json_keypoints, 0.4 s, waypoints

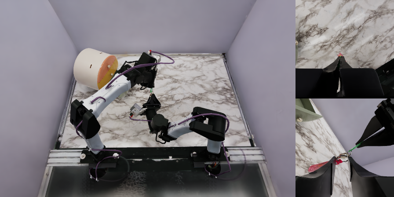R 273 20 189, 96 28 7, 7 -47 88, 30. L 327 11 239, 51 -42 -75, -44 -88 19, 2. Camera -173 44 954, 50 -1 -87, -2 -100 0
{"right": {"points": [157.6, -13.4, 180.1, 270.9, 31.7, 167.1, 274.4, 8.1, 210.6]}, "left": {"points": [265.8, 60.9, 329.5, 322.2, 1.0, 241.4, 332.0, 20.7, 237.2]}}

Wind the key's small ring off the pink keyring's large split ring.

{"right": {"points": [158.8, -12.5, 181.0, 271.9, 31.2, 173.1, 274.8, 12.9, 206.7]}, "left": {"points": [264.2, 60.5, 330.9, 320.0, -1.0, 243.7, 329.0, 16.3, 239.5]}}
